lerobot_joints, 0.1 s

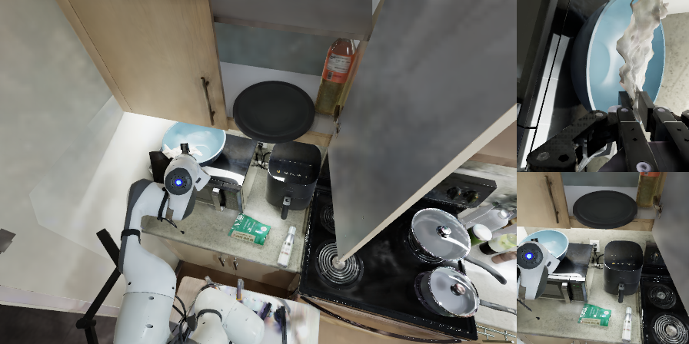R joints -18 -42 38 -131 44 142 71, 489 273 523, 66 33 -67, 65 19 74, 14. Camera -28 -106 1320, 53 10 -84, 19 -98 0
{"j1.pos": -17.8, "j2.pos": -41.5, "j3.pos": 38.0, "j4.pos": -131.4, "j5.pos": 44.0, "j6.pos": 141.8, "j7.pos": 70.7, "grip.pos": 16}

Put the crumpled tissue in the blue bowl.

{"j1.pos": -26.3, "j2.pos": -34.4, "j3.pos": 47.5, "j4.pos": -126.0, "j5.pos": 39.8, "j6.pos": 147.4, "j7.pos": 77.8, "grip.pos": 0}
